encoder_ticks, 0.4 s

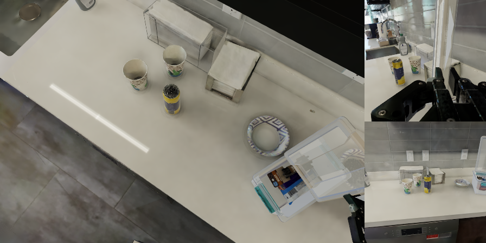R joints -42 21 -18 -113 79 70 49, 482 -271 295, 61 79 0, 79 -61 -12, 15. Camera 298 95 959, 31 11 -94, 35 -94 1
1565,2289,1838,759,2951,2841,2601,15

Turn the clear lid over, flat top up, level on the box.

1575,2292,1826,762,2957,2842,3198,0
